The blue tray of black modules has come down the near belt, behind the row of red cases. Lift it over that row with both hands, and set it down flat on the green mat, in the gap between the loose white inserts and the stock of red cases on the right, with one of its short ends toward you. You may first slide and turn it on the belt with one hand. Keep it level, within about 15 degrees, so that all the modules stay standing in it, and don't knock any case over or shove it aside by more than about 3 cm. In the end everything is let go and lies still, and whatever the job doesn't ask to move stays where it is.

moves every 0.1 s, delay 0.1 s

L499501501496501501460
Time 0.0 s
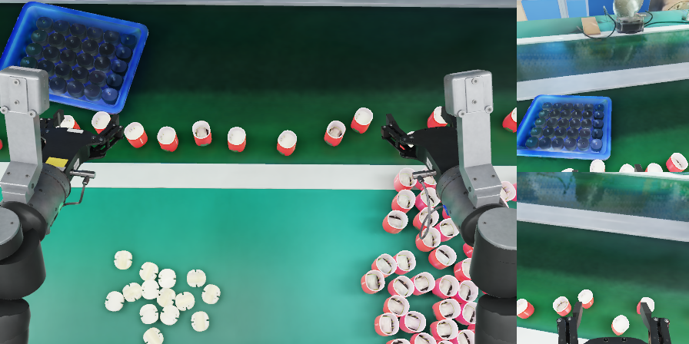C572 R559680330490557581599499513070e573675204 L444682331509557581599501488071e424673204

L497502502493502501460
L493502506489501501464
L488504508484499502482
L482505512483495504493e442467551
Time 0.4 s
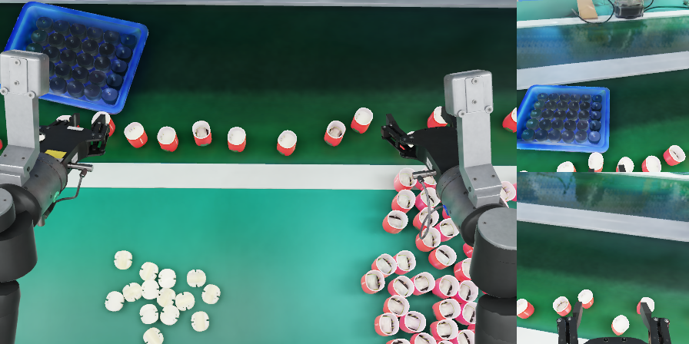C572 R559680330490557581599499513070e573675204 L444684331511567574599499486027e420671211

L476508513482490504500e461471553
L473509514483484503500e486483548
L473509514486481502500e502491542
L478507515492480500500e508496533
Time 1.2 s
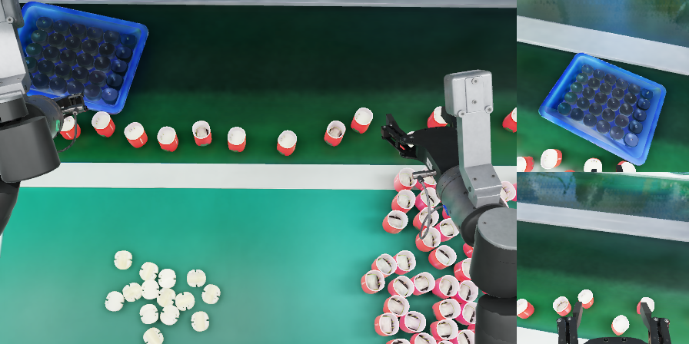C572 R559680330490557581599499513070e573675204 L431691340486584552595497532023e403654240

L480504511500483502500
L482503511501482502500
L485504509501482501500e493463527
L483503510502482502500
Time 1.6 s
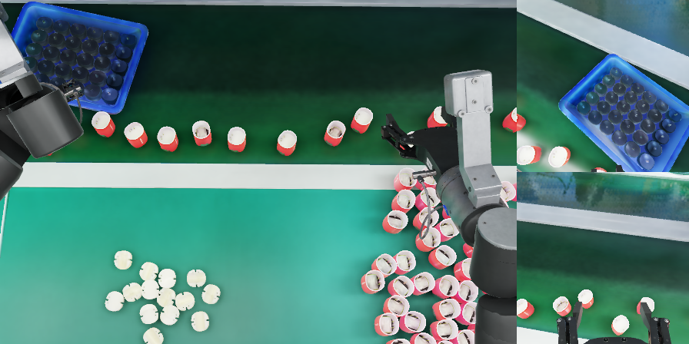C572 R559680330490557581599499513070e573675204 L426694343474584547585497553023e397640249

L484503511502483501500
L487505510502483501500
L486505510502482501500e510479523
L486505510502482501500
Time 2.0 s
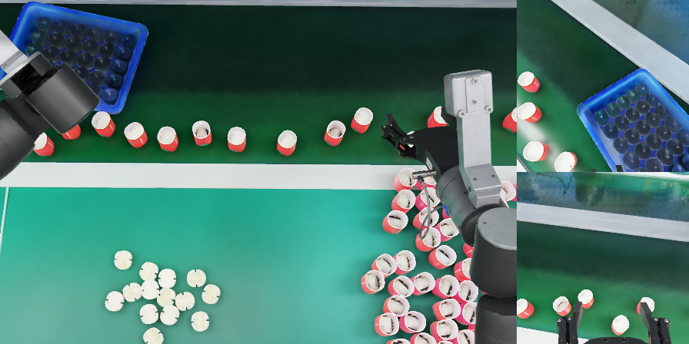C572 R559680330490557581599499513070e573675204 L420697347461583539565495575023e400630259

L485504511503482501500
L486507510502482500500
L487507509502484500500
L492504506502490501500
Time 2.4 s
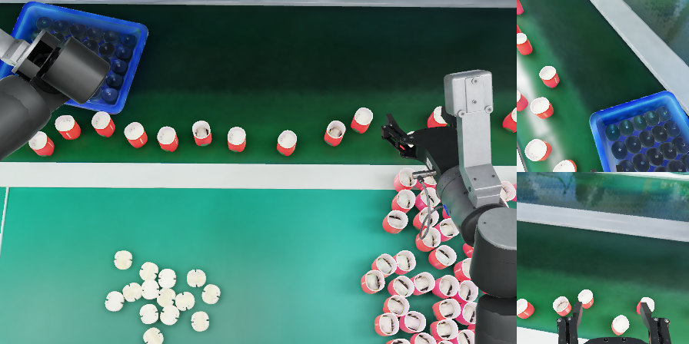C572 R559680330490557581599499513070e573675204 L415699351453582532547492588023e405627265

L494505504501493501500
L493506504500494500500
L493506504500495500500
L495505504501495500500
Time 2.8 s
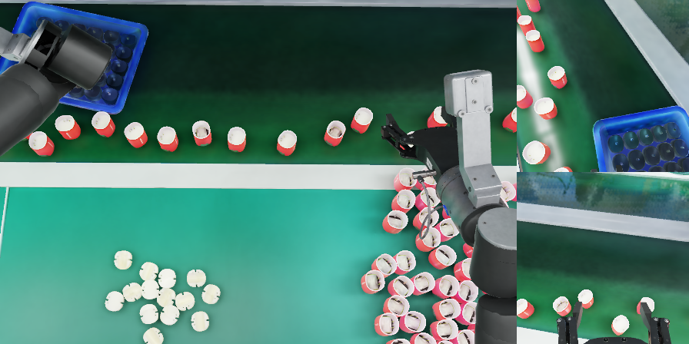C572 R559680330490557581599499513070e573675204 L411701353449582528537491593023e410628268

L496505504501495500500
L496505504501496500500
L496505503501496499500
L497504502500497499500
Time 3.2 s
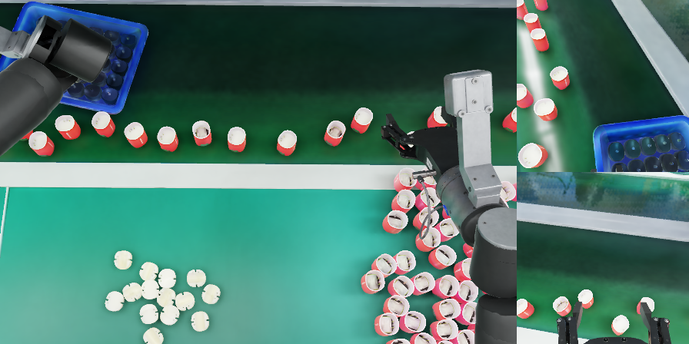C572 R559680330490557581599499513070e573675204 L410703354448581526531490594023e412629270

L499502501
hold
hold
hold
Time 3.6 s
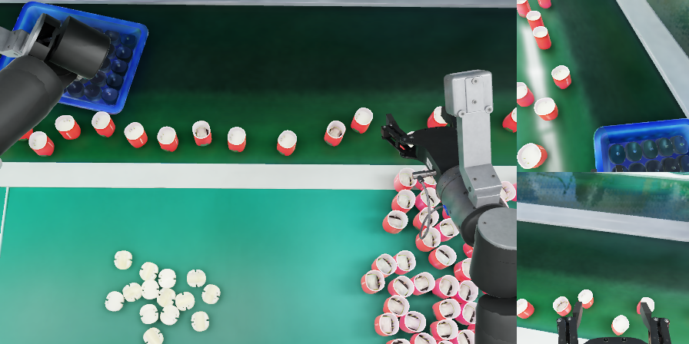C572 R559680330490557581599499513070e573675204 L410704355448582525530490595023e415629271

hold
L501503499497497501500
L501505498494495502500
L501507499495496502500
L499507501497497502500
L499508499498498501500
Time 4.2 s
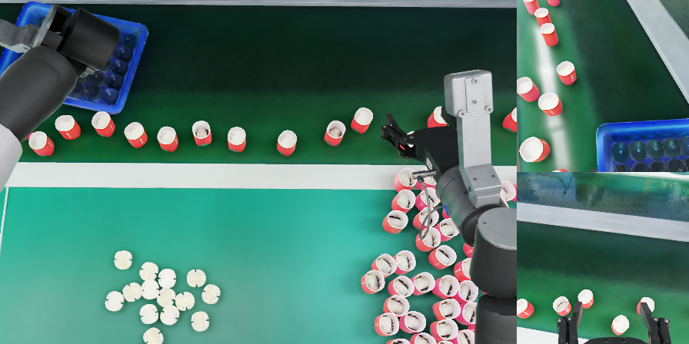C572 R559680330490557581599499513070e573675204 L410706354445582517525496597023e420629273

L500508499498499500500
L499508499
L499507500498499501500
L500507499e513509501
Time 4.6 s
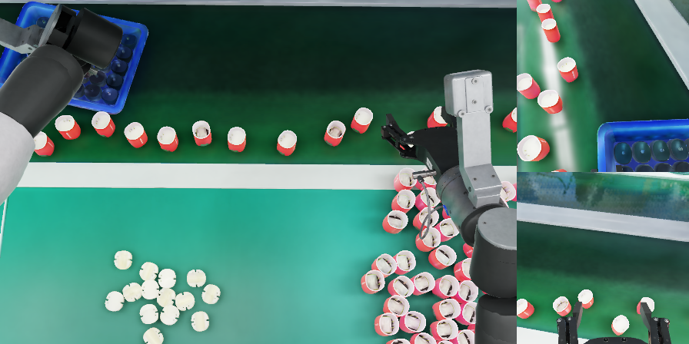C572 R559680330490557581599499513070e573675204 L410709354444582514523499597023e424630274

L501504500e507507500
L502504497
L501502498
L501502498
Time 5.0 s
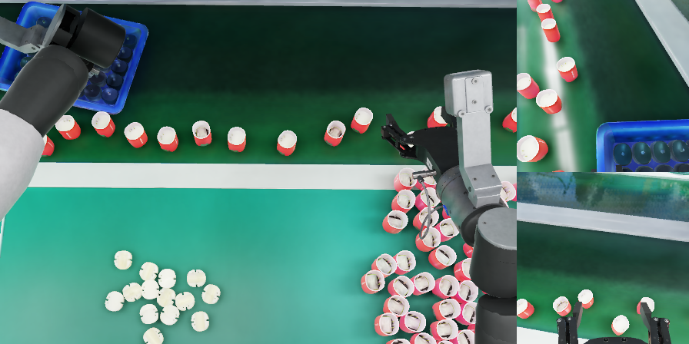C572 R559680330490557581599499513070e573675204 L410710354444581514523499597023e426632275

L501502498
L501502498
L501502498
L501502498
L501501498499499499477
L501500499499499499477
L500499499499500500489
hold
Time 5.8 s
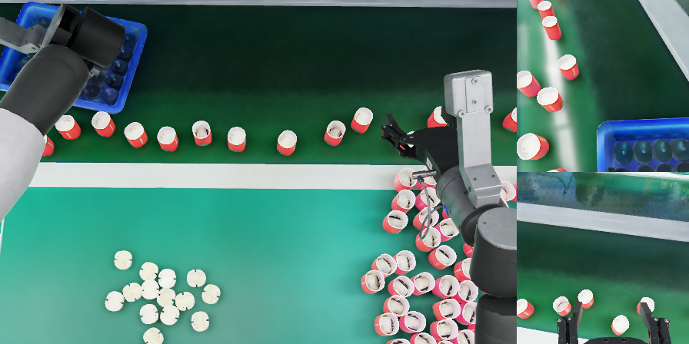C572 R559680330490557581599499513070e573675204 L410710354444582512522500598004e427632275

hold
hold
R500500500500500500460 L499497500
R500500500500500500460 L500496501
R498501502498500499464 L508496505500502500497
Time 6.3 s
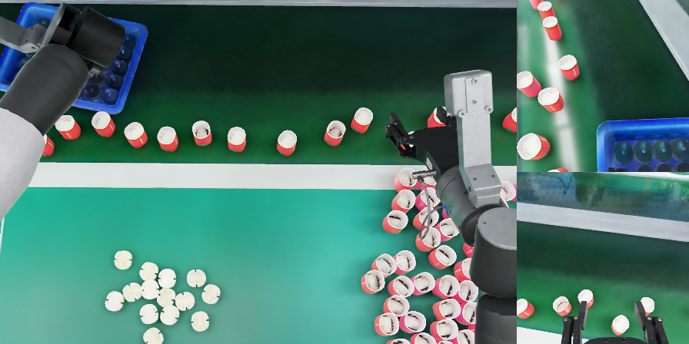C572 R559680330490557581599499513038e573675205 L410710354444582512522501598004e428632275

R496503504496499499483 L516497509500504501497
R493502509494498498494 L528497510498507501497
R492503510492498498500 L534496510497510501497
R493500510494499498500 L529497507497508501497
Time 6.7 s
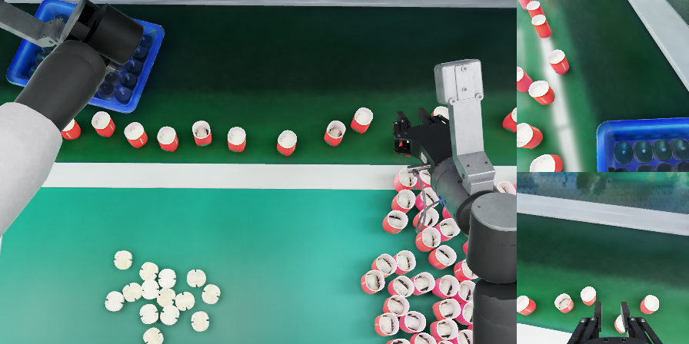C572 R556681332488563577599500515022e578673212 L420709356445582515531504595004e431631276

R496504510492499495500e551474538 L525498505498511501497
R494506513490498494500e542472545 L524497505498516501497
R493505516490498494500e529472548 L522498506499518501497
R493502518491498495500 L518499507500518500497
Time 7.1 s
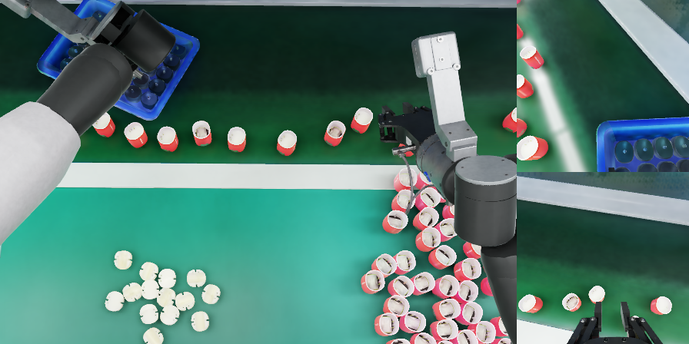C572 R553684335489573567599499517022e592666225 L428708358447582522546507589004e432631277

R490502518491498496500 L514500509500518500497
R489502519491499497500e503476543 L512500510500518500497
R488503520491499497500e498475542 L513500511500518500497
R488503522491499496500 L513500512500518500497
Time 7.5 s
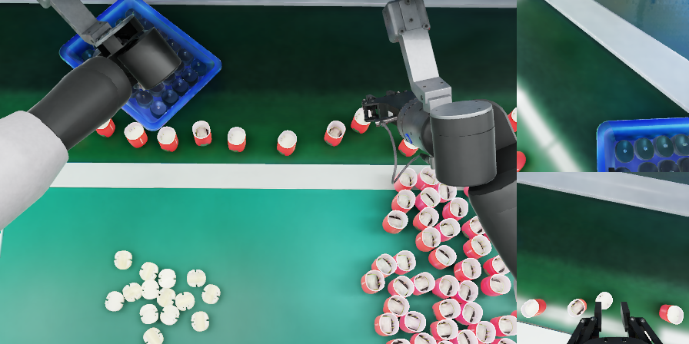C572 R548687341490583555598499520022e595657242 L434708362454582535567507574004e426630275

R483504523491500497500 L514500513500517501497
R480505524491500497500 L514500513500517501497
R479506525493501498500e479476537 L516500514500518500497
R480505526494502498500 L516500515500518500497
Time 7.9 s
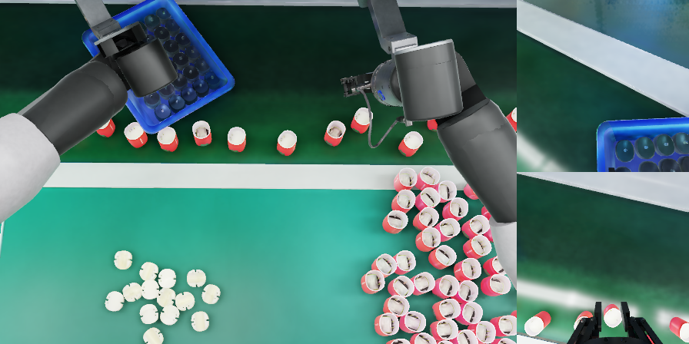C572 R542691350493590543598498520022e588650257 L441708367464582545584507554004e424629275

R480506524495502499500 L518500516500517500497
R478506523497503500500 L520500516500517500497
R478508523499504500500e477480522 L524500518500517500497
R477508523500505500500e479477520 L527500518500517500497
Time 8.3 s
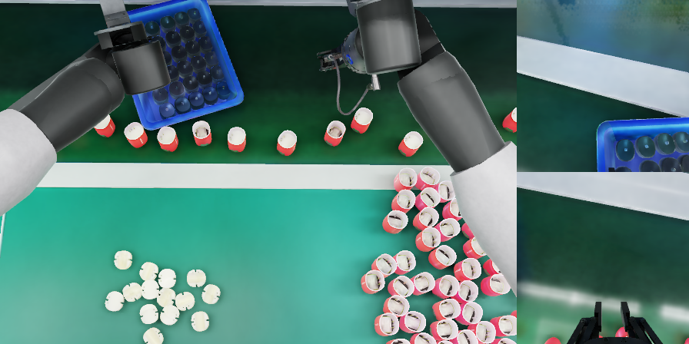C572 R534694360496593538599498515022e578644267 L449708374477582553595507531004e425627276

R484506523503505499500 L531500518500516500497
R483506521504505500500 L532501517500514499497
R486507513503504501500 L525501513501510499497e516504503
R486507513504504501500 L525502510501508499497e518506503
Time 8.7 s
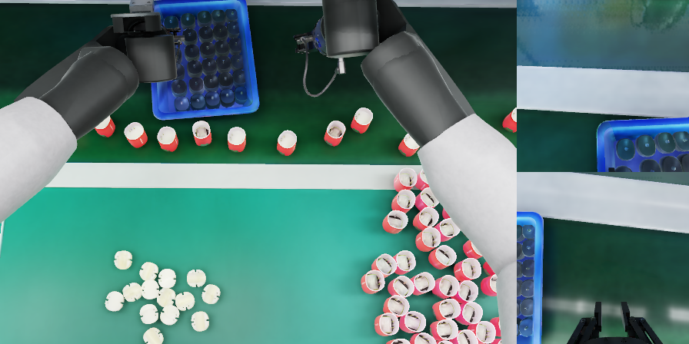C572 R527698368498591541600498508022e570638273 L461708380490582557599506509004e431626278

R487508515505504501500e487494505 L529503509500506498497
R487508512504504501500e487494505 L530502508500505498497
R494503507502502500500 L518501504500503499497
R494503506502501500500 L512501501
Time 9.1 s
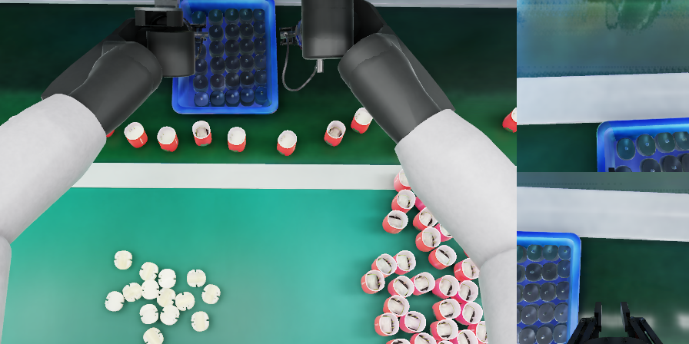C572 R523701373499589546600500502022e565637275 L472709383496582557600504501004e439628279

R495504508 L513501500500501499497
R494505506501501500500 L516502500
R495503505 L513502500
R495502504501500500500 L511501499
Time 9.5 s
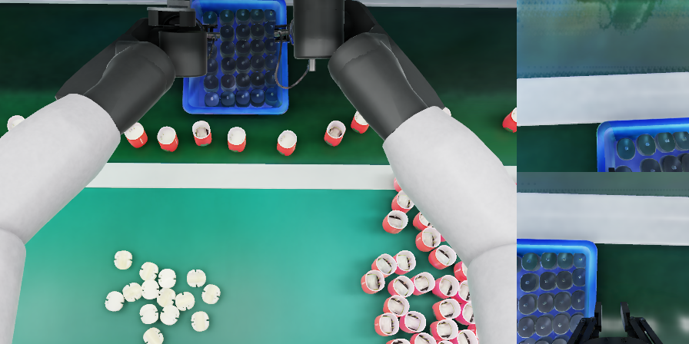C572 R521703376500588548600500500022e561636276 L477709383497582557600503500004e442628279

R496502504 L509501499500501499497
R497502504501501500500 L508502499
R497502504 L509502499
R496502503502500500500 L510501499
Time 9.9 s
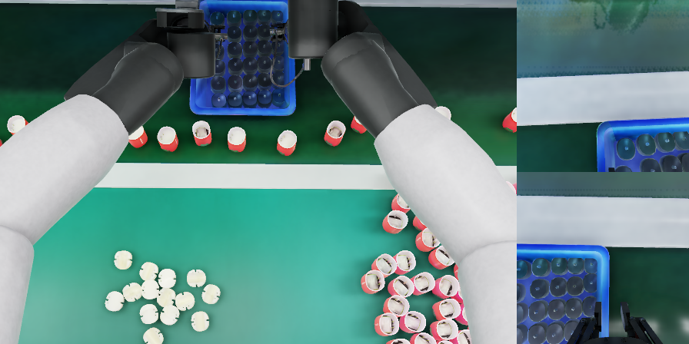C572 R520704377500587549600500499022e559636276 L479709383498582558600502500004e444628279

R498500503 L507501500
L503501500
hold
hold
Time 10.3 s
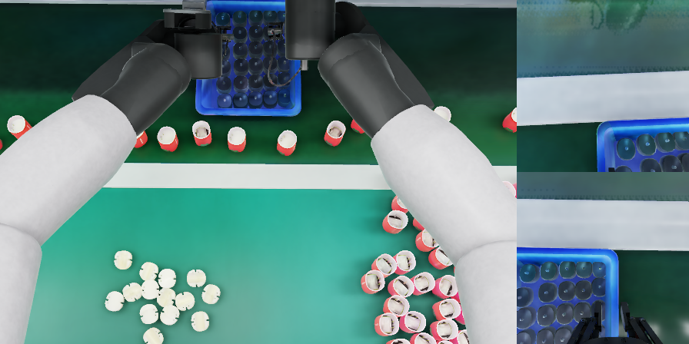C572 R519704378500587550600500499022e558636276 L481709383498582558600502499004e446628279

hold
R499506500
R500510501
R501511500
R501510500
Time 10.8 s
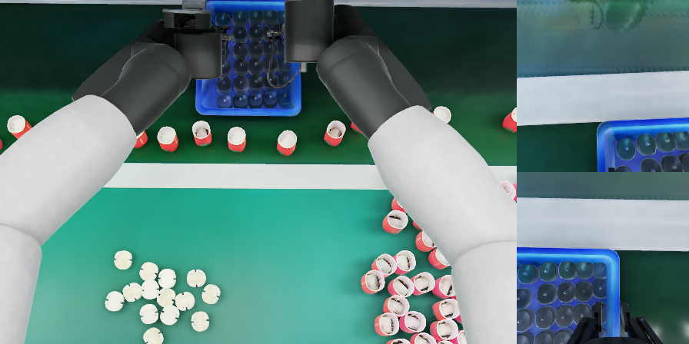C572 R519706379500586550600500500022e557636276 L481710383498582558600502500004e446628279

R500509500
R500508500
R500508500499501500500
R501508500
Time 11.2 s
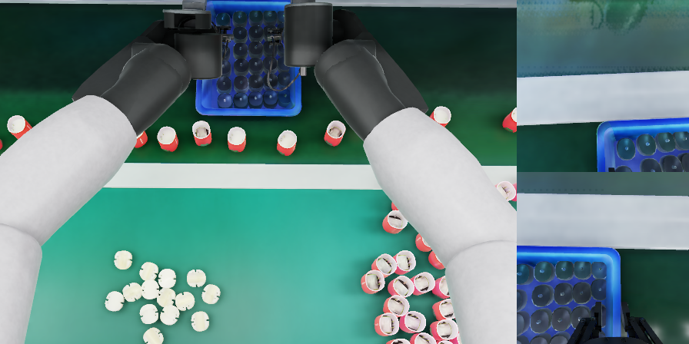C572 R519709379500587550600500499022e556636276 L481710383499582558600502500004e446628279

R500503501
R501503499
R501503499
R501503499
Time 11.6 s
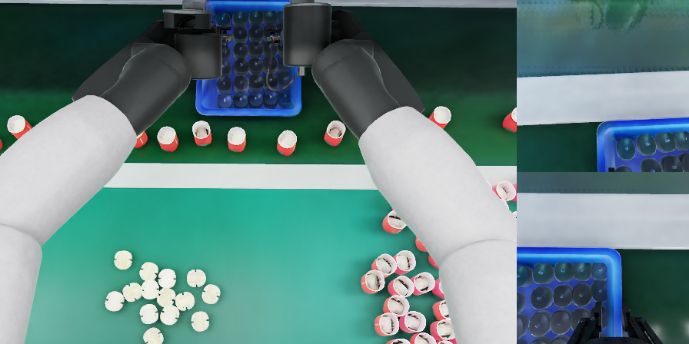C572 R519710380500587550600501499022e554635276 L481710383499582558600502500004e446628279

R501503498
R501503498
R501503498
R501502498
R501501498500500500478
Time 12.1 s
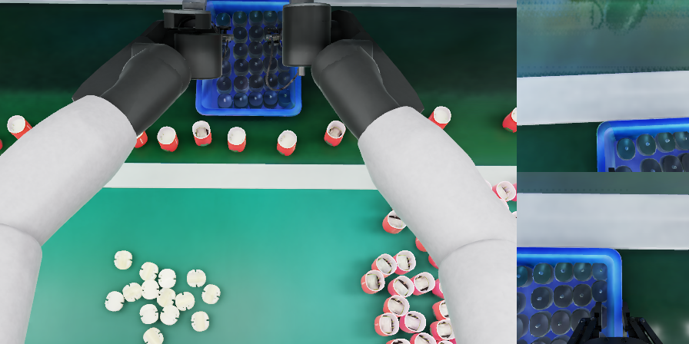C572 R519710380500586550600500499022e554635276 L481710383499582558600502500004e446628279

R500500499500500500478
R501500500500500500489
R499498501
R499498501
